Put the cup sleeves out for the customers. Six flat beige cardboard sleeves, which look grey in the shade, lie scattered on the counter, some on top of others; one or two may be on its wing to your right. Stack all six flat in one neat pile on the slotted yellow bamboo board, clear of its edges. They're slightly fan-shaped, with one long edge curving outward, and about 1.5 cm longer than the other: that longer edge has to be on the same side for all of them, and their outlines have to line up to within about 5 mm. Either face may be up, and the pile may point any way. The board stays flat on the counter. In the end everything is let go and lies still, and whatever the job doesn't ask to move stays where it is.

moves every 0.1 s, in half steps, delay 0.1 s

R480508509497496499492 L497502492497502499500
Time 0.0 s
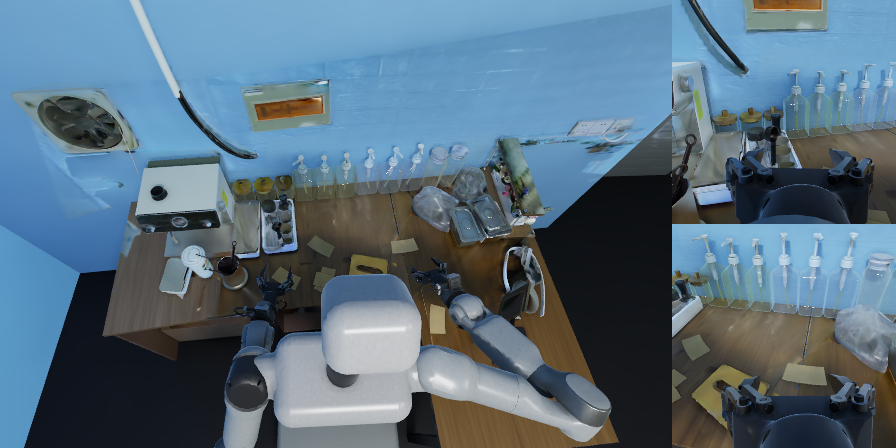C560 R586819393474559576594498533089e647734265 L453816385509526596600500490089e438795226

R459518518493492497492 L494504487496504501500
R424532530489484495492 L489506476494508502500e454474486
R397540541487478495500 L486508469491512501500e444464482
R377546550485472493500 L482510464488512503500
R367550554486472490500 L480510460488512503500
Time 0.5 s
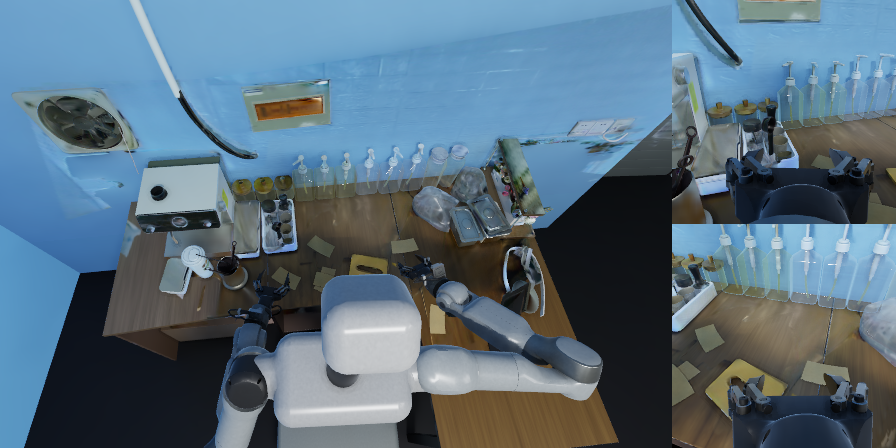C560 R571826399469566568591499542079e649731289 L451818380516532593599500484089e430790223

R361554556485470489500 L480510460488514503500
R358556551484468487500 L478512461489514505500
R360552554485470486500 L480510460489512505500
R359552553487470487500 L480512460488512503500
R359554553487470487500 L480512460488514503500
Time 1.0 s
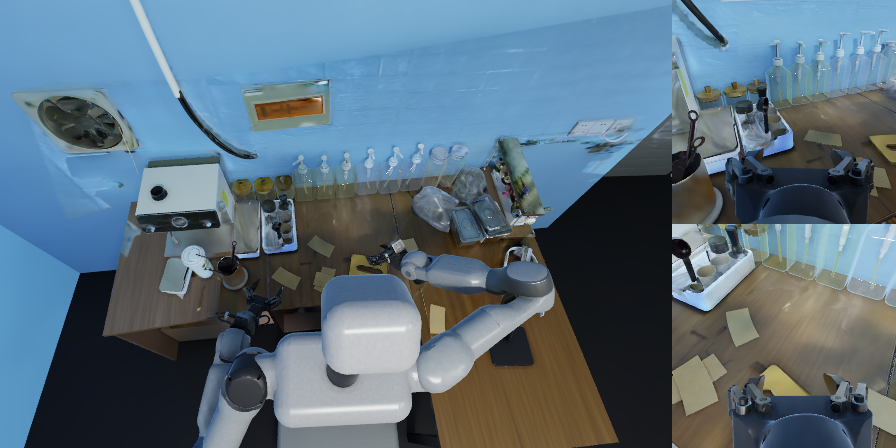C560 R540839413462579549579499562079e632726337 L446821370526543587596500472089e421780218

R361554556487472487500 L477512460489514505500
R360552557489474488500 L477514460487512506500
R361552556491474487500 L477516460487512506500
R370548548489476488500 L482514464489512505500e465454495
R381540545491478487500 L482512466491512504500e468456495
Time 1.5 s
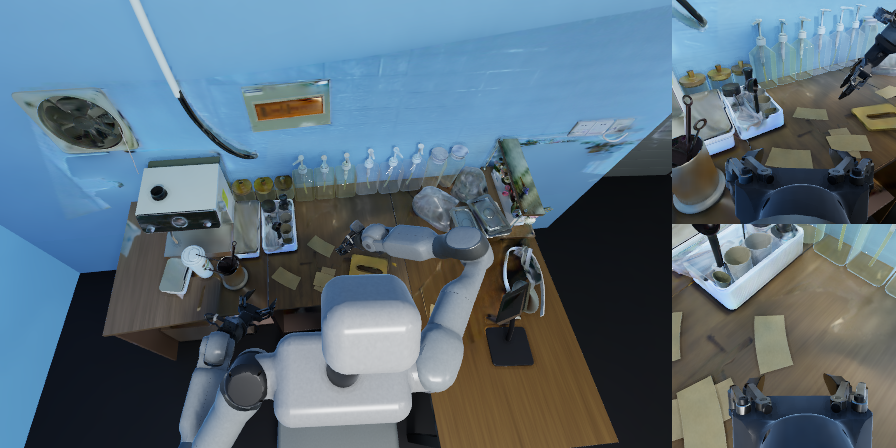C560 R508853426463588530562499578079e599730364 L442824359534553578592500460089e414770215

R408532536495484489500e371512538 L486510473493510505500
R428524525498488494500e397508522 L488508482495504503500
R463518513499492496500 L493506490
R481512508 L494504495498502501500
R497510502 L498502497
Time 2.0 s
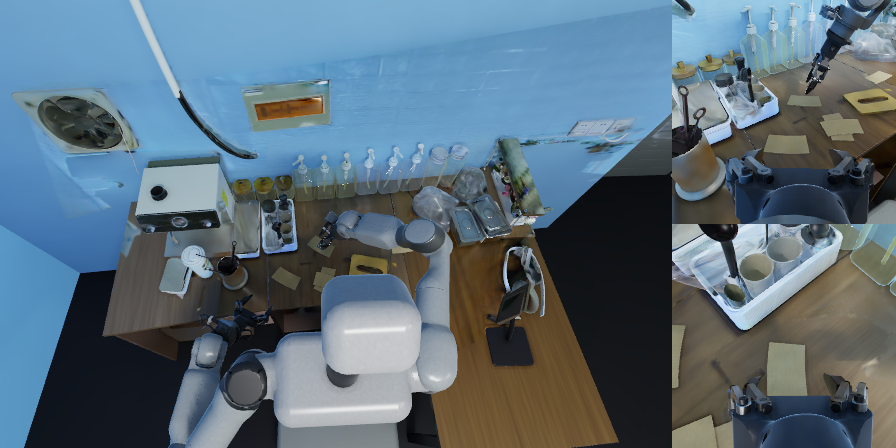C560 R491859433465591523553499585079e575733371 L440826354537557574589500455089e410764214

R500506500
hold
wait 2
R501508497
R499514496499498498500
R498514494
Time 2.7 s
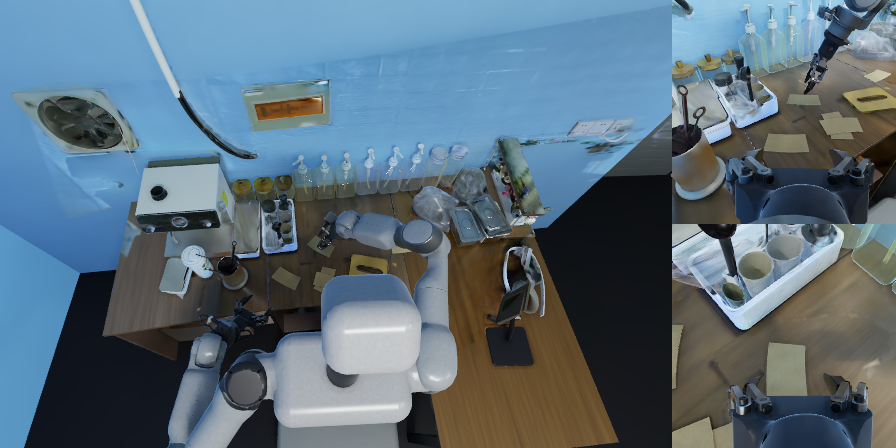C560 R490860433466591522553499585079e574734371 L439826354537557573589500455089e409763214

R499514496
R499514496
R499514496
R498514497
R499514496
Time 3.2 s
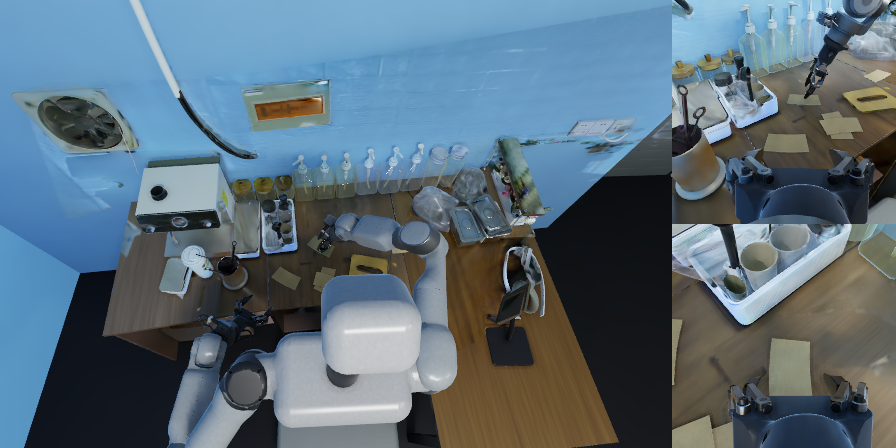C560 R490864432466591522552499585079e572736371 L439826354537557573589500454089e409763214

R501514497
R499514496500498500500
R498516497
R498512497
R498512497
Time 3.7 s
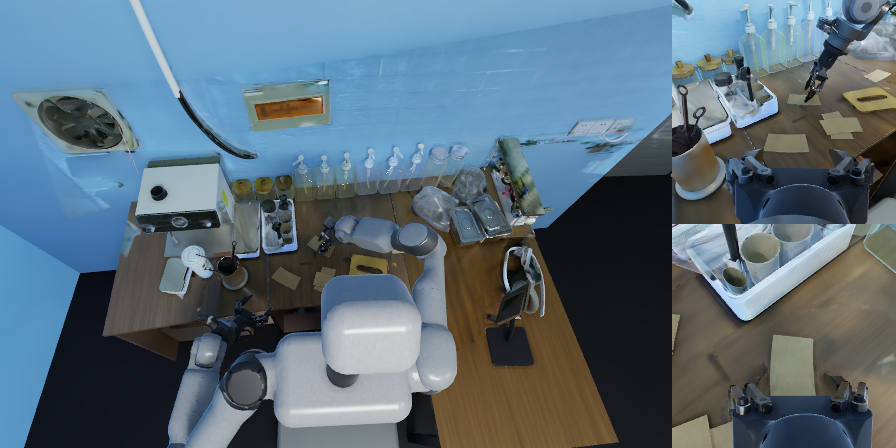C560 R490867431466592522552499586079e572738371 L439826354537557573589500454089e409763214

R500512500
R502512499
R500510500
R498508501
R500508500
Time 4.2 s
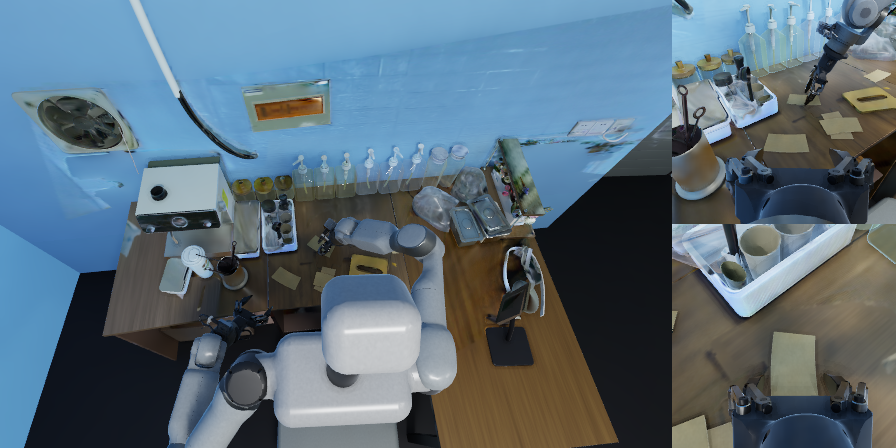C560 R490870431466592522552499586079e571740371 L439826354537557573589500454089e409763214

R500506500
R500506500
R498504501
R499506498
R499506498
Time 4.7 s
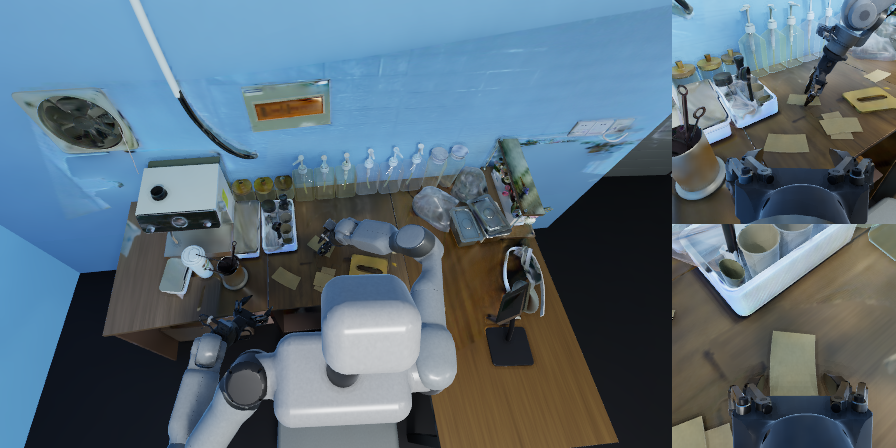C560 R490871431466591522552499586079e570741371 L439826354537557573589500454089e409763214

R501508497
R500500500
hold
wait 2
R500504500
R500506500
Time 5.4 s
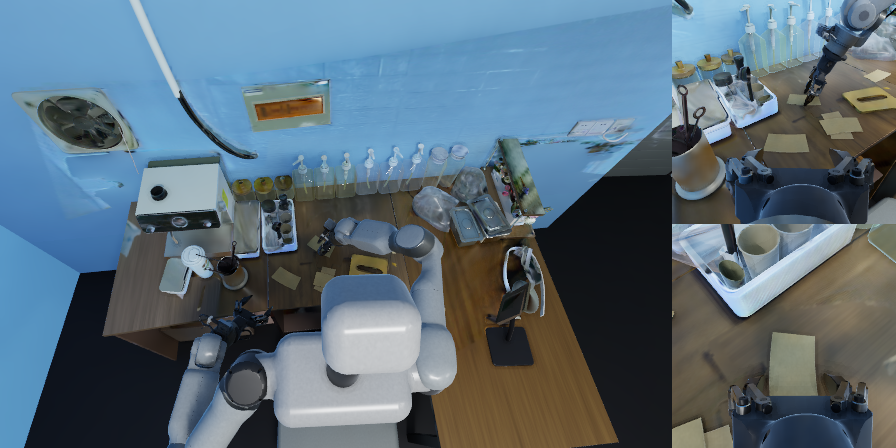C560 R489871431466591522552499586079e570741371 L439826354537557573589500454089e409763214

R500504500500500500492
R501504497500500500492
R502502496500500500484
R502502496500500500484
R505502497500500500484
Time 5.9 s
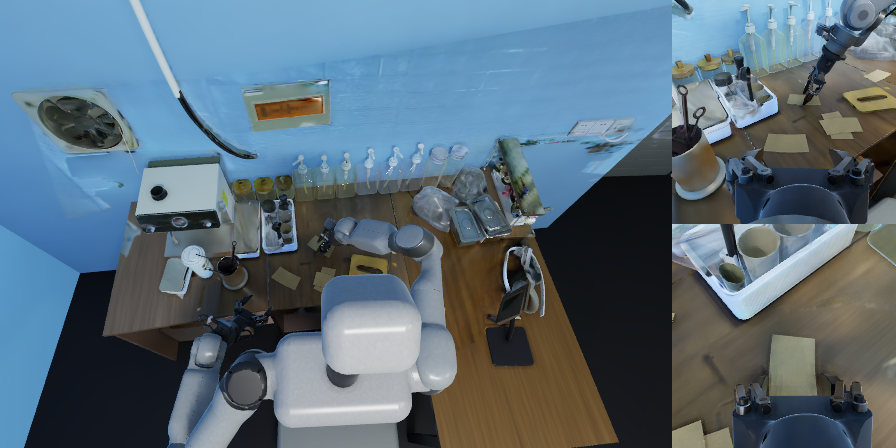C560 R489870432465591522552499586066e570741371 L439826354537557573589500454089e409763214

R505502497500500500489
R508488494499500498491
R511474495499498498492
R529458490500492500492
R552452484501488502490
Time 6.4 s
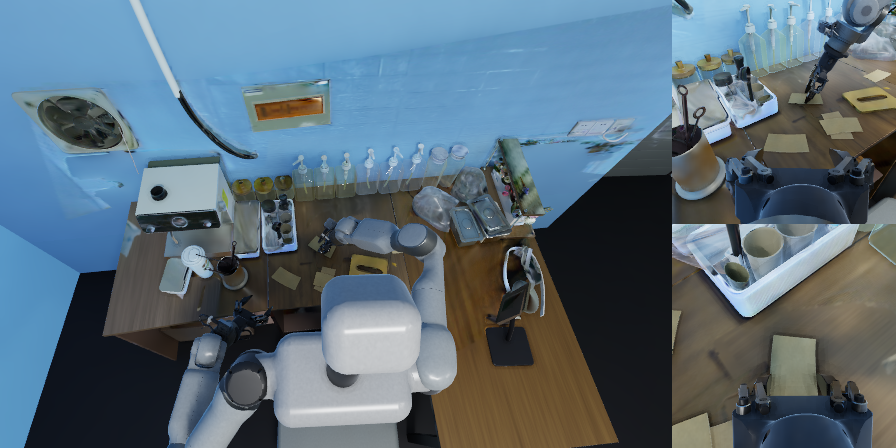C560 R490867430465592520550499587061e573738371 L439826354537557573589500454089e409763214

R587456472501480502490
R609462462500474500490
R626474457502474499490
R628480456502472499490
R629490451499472498490
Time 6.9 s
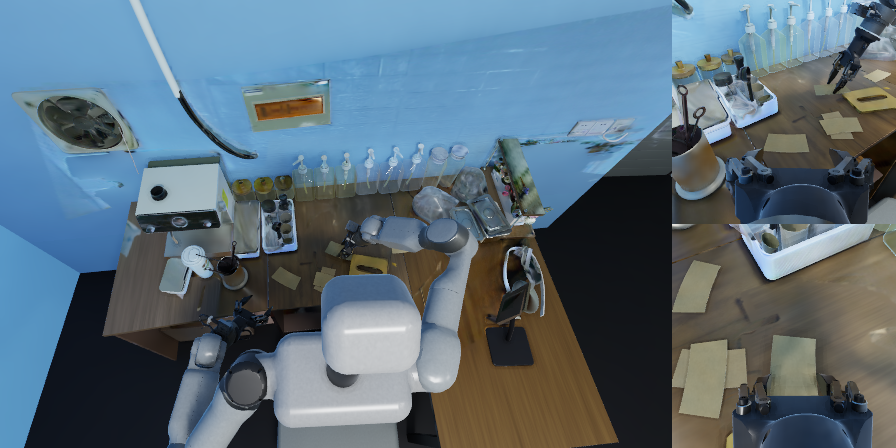C560 R513859420461591513528499596061e591725367 L439826354537557573589500454089e409763214

R628494454500472500490
R616510457500474500490
R608526460500478500490
R579528470500484500490
R560526481499490498490
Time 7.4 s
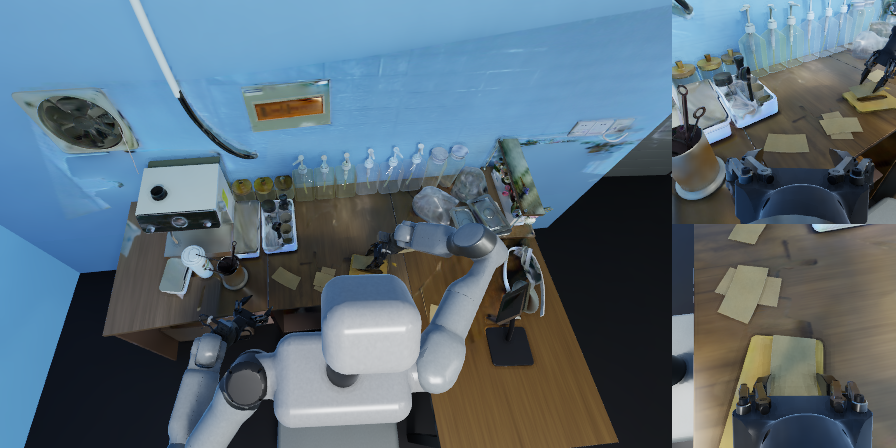C560 R540861408459591502503499600061e606720360 L439826354537557573589500454089e409763214

R529516490
R517512496
R506504498
R504502499
hold
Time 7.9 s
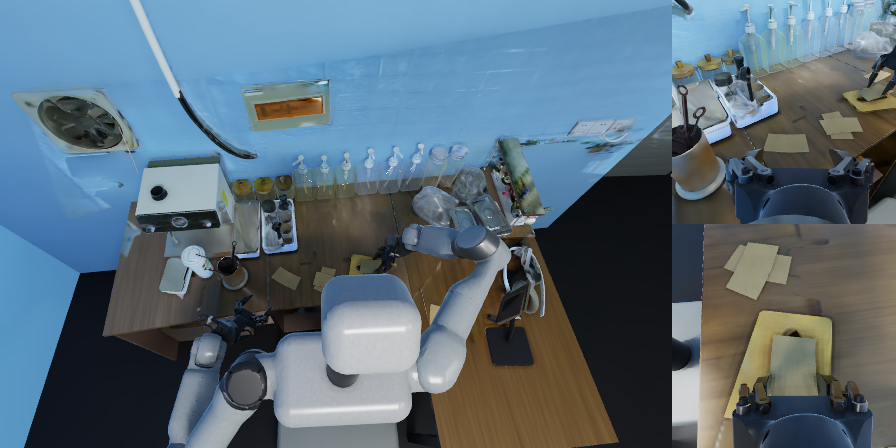C560 R546865406460592500500500600061e608721359 L439826354537557573589500454089e409763214

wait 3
R476502490501498502508
R455504480
R458512478
R476518490
R492512496
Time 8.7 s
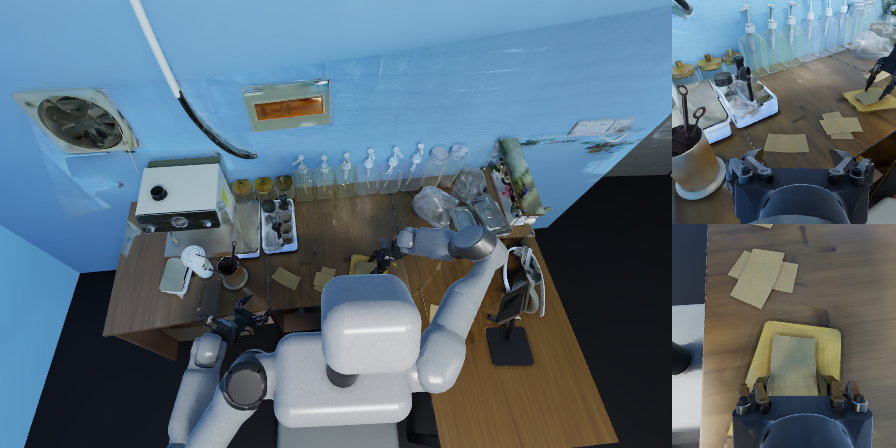C560 R541866403459591501499499600061e606722360 L439826354537557573589500454089e409763214

R496504501
R497498502
R496498501
R496498501
R496498501
R496498501
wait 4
R500500500500500500514
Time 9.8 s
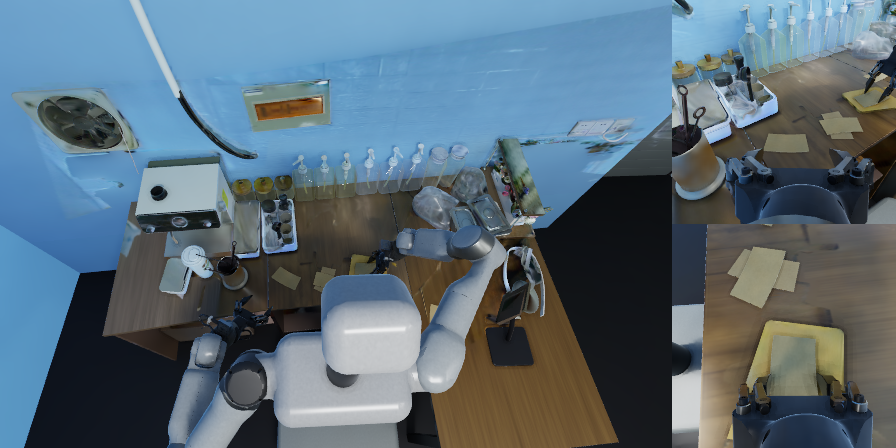C560 R541868403459591500499499600061e606723361 L439826354537557573589500454089e409763214

R500500500500500500508
hold
hold
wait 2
R496486501500500500506
R492474498500500500506
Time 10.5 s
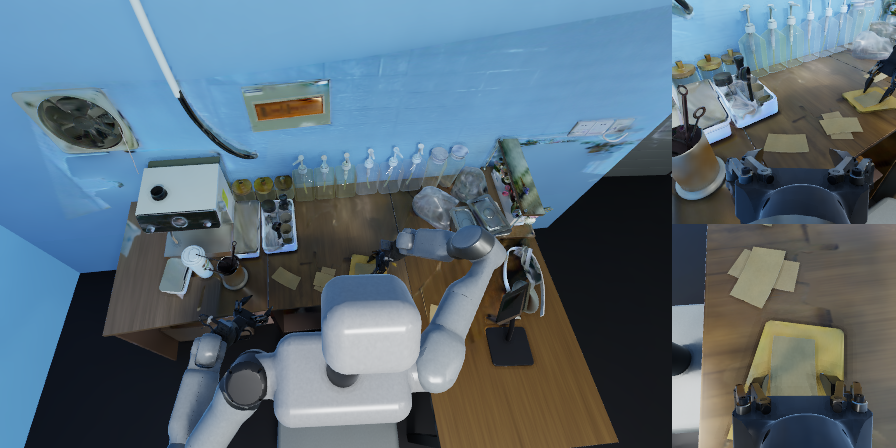C560 R540867403459591500499499600070e606723361 L439826354537557573589500454089e409763214

R466462497501506502500
R441456492499510503500
R403462482499512506500
R378472481502516506500
R362486471500518507500
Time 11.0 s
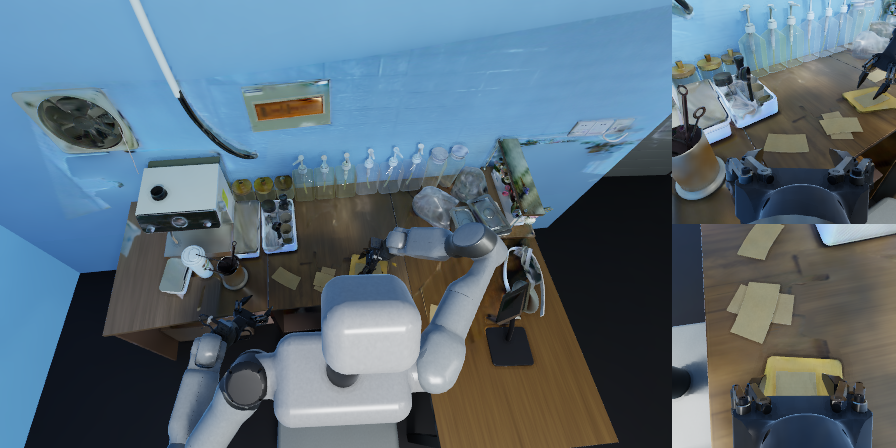C560 R526859402458590505509498600075e604719361 L439826354537557573589500454089e409763214

R355498466500518507500
R353502462500516507500
R351502459498516508500
R351502463500518507500e434564524
R351504463500518507500e424568520
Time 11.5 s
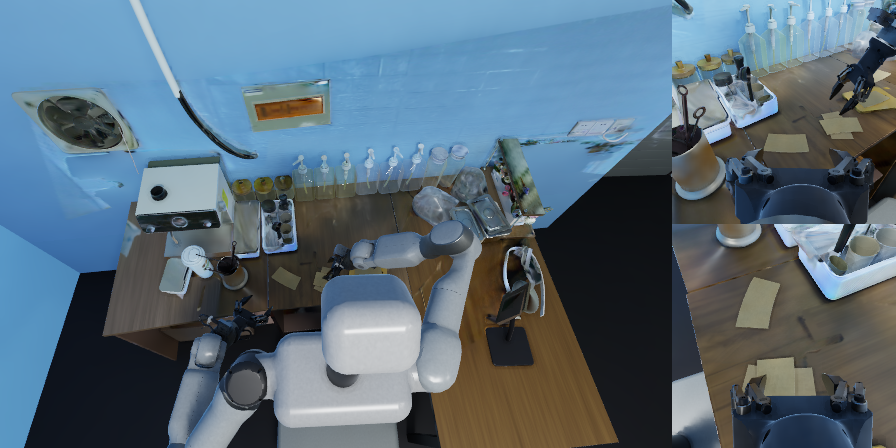C560 R491857397454588516528497596075e590728367 L439826354537557573589500454089e409763214

R359518461498516508500
R374532468500514507500
R404534473501510504500
R428530476499506503500
R460520488e478548493
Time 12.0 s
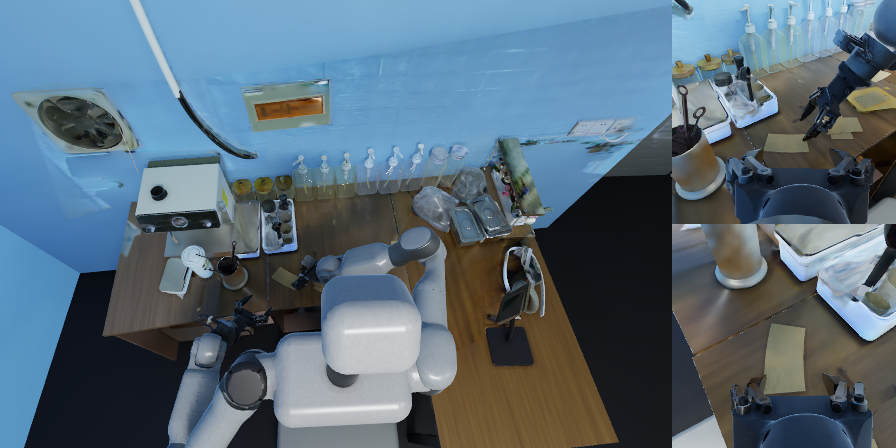C560 R462862391453585523541498591075e573743370 L439826354537557573589500454089e409763214

R480512492500502500500e497540492
R494508499
R501504502
hold
hold
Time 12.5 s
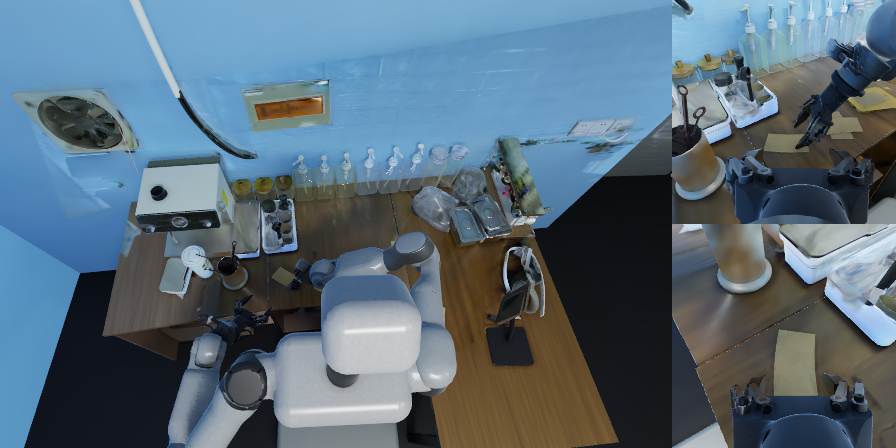C560 R458864389453585524543499590075e570749369 L439826354537557573589500454089e409763214

hold
R502518503
R502534506
R501534502
R502524499
R501514497e507524493
R502512499e510526490
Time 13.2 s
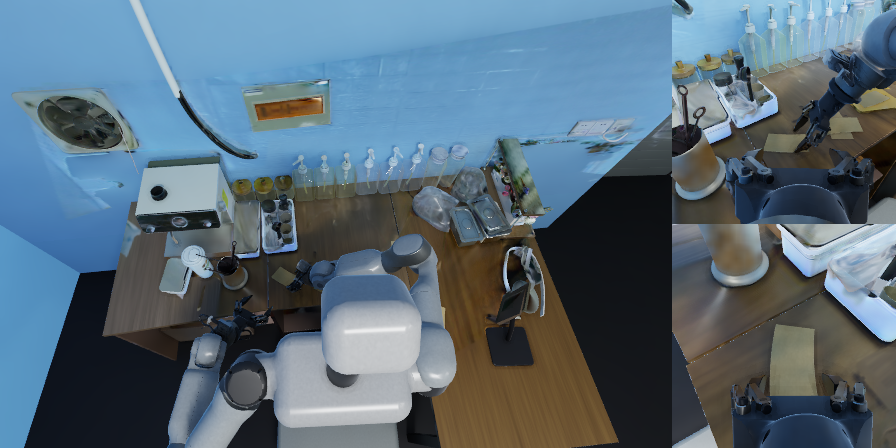C560 R458869390453585524542498591075e569752369 L439826354537557573589500454089e409763214

R502510499
R503508501
R503506501500500500492
R504506499499500498492
R504506499499500498484
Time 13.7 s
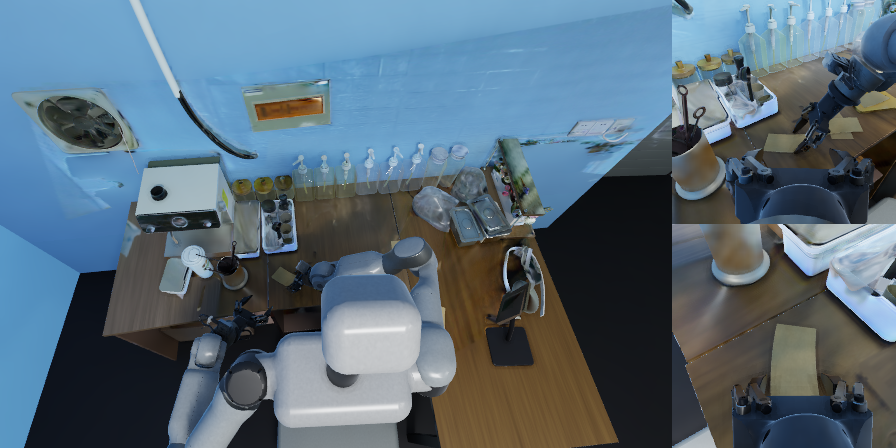C560 R457870390452584524542499591071e570756368 L439826354537557573589500454089e409763214

R506506501499500498484e507512495
R507504500499500498486e508512494
R507504500499502498490
R512490499499500498492
R513476498500500500492
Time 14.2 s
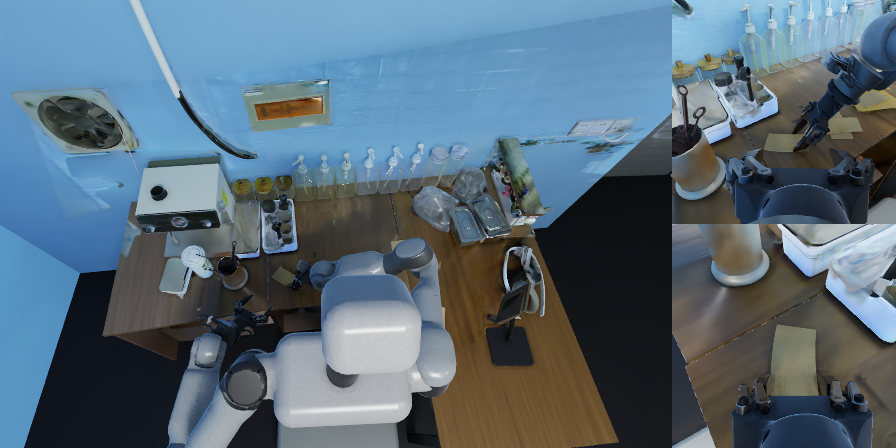C560 R457870390452585523542499591061e572756367 L439826354537557573589500454089e409763214

R535460505500496500490
R559454508500490500490
R598458520502486499490
R627466522502484499490
R646478526502484499490
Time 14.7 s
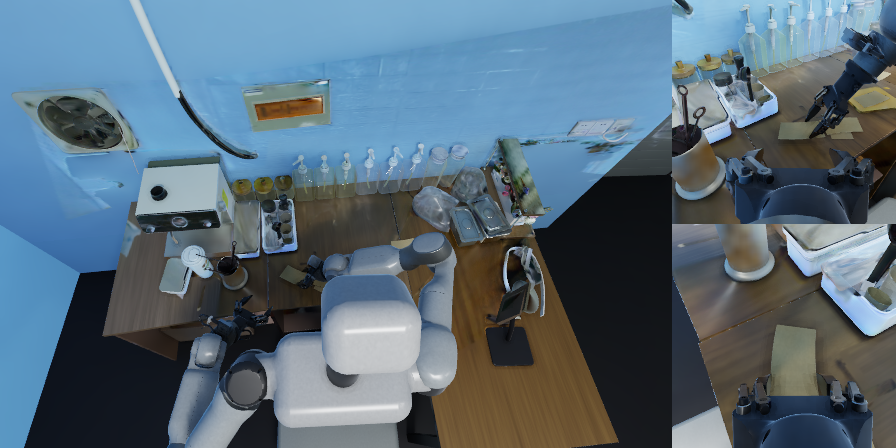C560 R471861390450585518533500594061e585746367 L439826354537557573589500454089e409763214

R651484525502484499490e599426471
R653494526501484497490e590436465
R653498526502482496490
R652500527502484499490
R653502526501484497490
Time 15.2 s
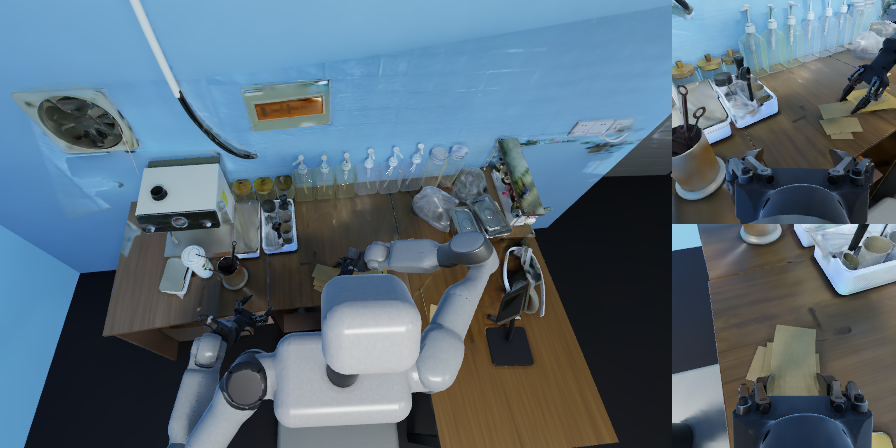C560 R505858393447584508514499599061e607732360 L439826354537557573589500454089e409763214

R655502528501484497490
R650500528502484499490
R641514525502488499490
R628528521501488497490
R597532514501490497490
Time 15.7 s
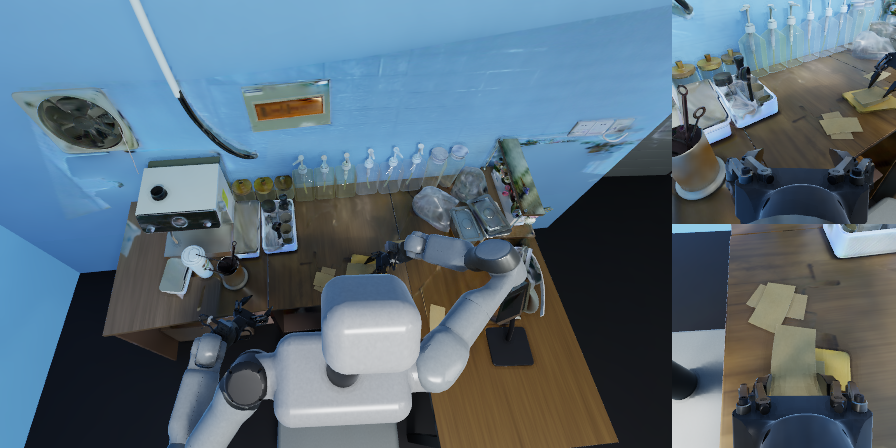C560 R539859398446584500497499600061e620727350 L439826354537557573589500454089e409763214

R570530510501494497490
R537522501
R523516501
R511506498
R506504498
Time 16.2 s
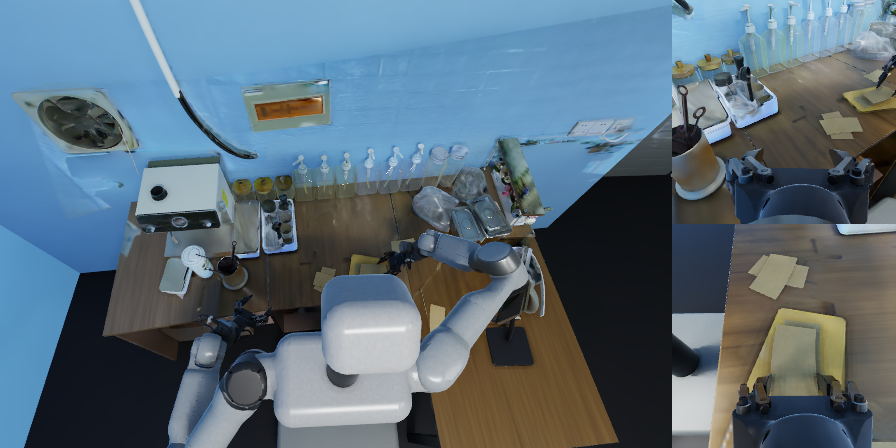C560 R551864400447585498493498600061e621729350 L439826354537557573589500454089e409763214

R503502498
R503502498
R503502498
R503502498
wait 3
R478504510500500500508
R455506523
R458512519
R478518510
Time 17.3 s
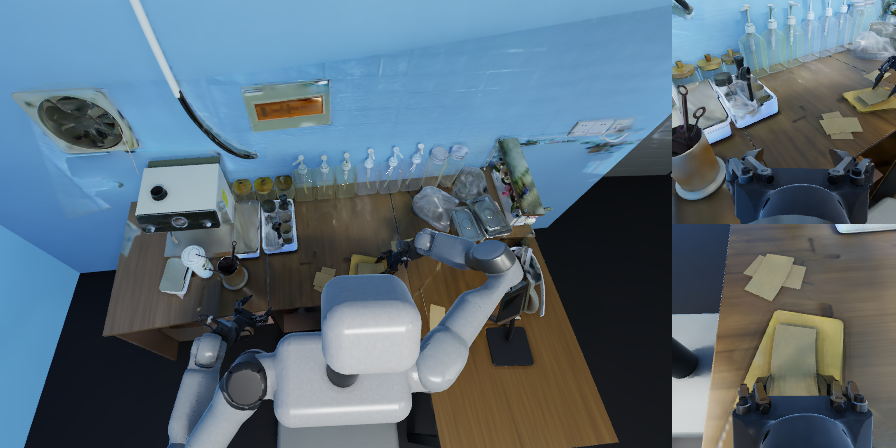C560 R548865402447585498493499600062e619730352 L439826354537557573589500454089e409763214

R494514502
R494504502
R495498503
R495498503
R495498503
R495498503
R497498502
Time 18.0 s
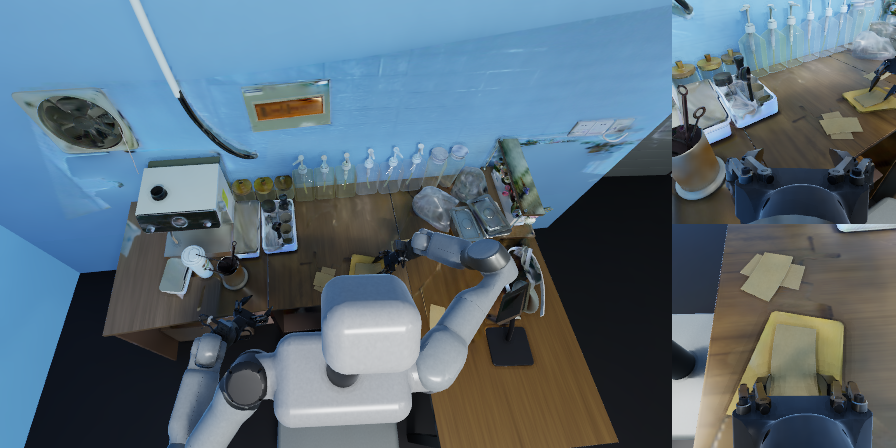C560 R546867403447585497493499600062e617732353 L439826354537557573589500454089e409763214

hold
hold
R498498501500500500514
R500500500500500500508
hold
